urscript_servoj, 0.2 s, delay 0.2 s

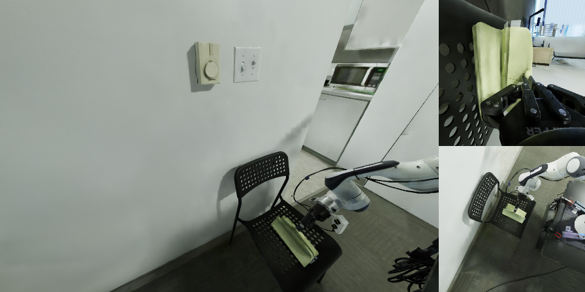R joints -58 100 35 -81 13 125 -56, 489 30 -213, 4 94 -35, 1 35 94, 9. Camera 334 547 492, 76 -41 -51, -48 -88 -1
servoj([-1.0047, 1.7532, 0.6120, -1.4112, 0.2225, 2.1790, -0.9856])
rq_move(230)

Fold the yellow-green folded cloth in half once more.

servoj([-0.9866, 1.7213, 0.6021, -1.4241, 0.2327, 2.1659, -0.9880])
rq_move(254)
